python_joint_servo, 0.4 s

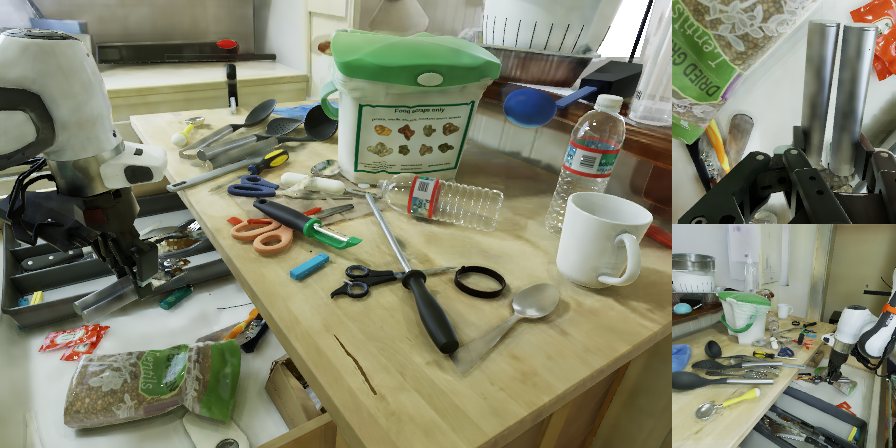R joints -6 5 -3 -161 1 173 -20, 394 -68 -90, 11 -2 -99, -17 98 -4, 38. Camera 185 -632 313, 66 58 -47, 68 -74 5
arm.servo_j([-0.108, 0.084, -0.057, -2.813, 0.012, 3.014, -0.352])
arm.gripper.move(0.038)

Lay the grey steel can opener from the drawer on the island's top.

arm.servo_j([-0.103, 0.086, -0.062, -2.812, 0.017, 3.010, -0.361])
arm.gripper.move(0.000)
